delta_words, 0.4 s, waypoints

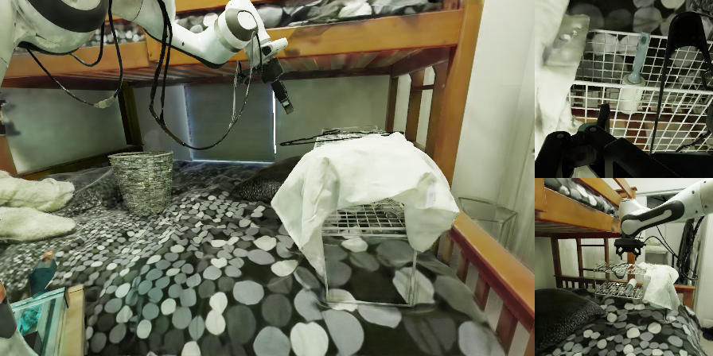R 73 46 866, 44 90 -1, 9 -4 100, 84. Camera 514, -1 29 96, 100 4 0

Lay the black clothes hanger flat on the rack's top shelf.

R right 3 away 1 tipaway 0 open 1
